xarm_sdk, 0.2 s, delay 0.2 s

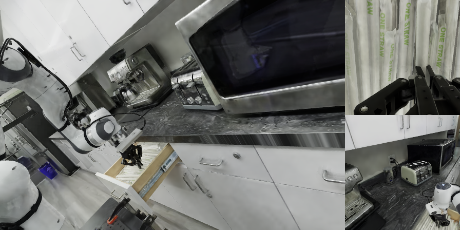R 393 258 -111, -1 0 -100, -100 -7 1, 9. Camera 138 -698 333, 49 81 -32, 62 -58 -53
arm.set_servo_cartesian([392.6, 258.4, -110.9, 179.7, -0.1, -86.2])
arm.set_gripper_position(92)

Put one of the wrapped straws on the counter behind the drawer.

arm.set_servo_cartesian([400.6, 259.4, -36.7, 179.8, 0.0, -86.2])
arm.set_gripper_position(90)
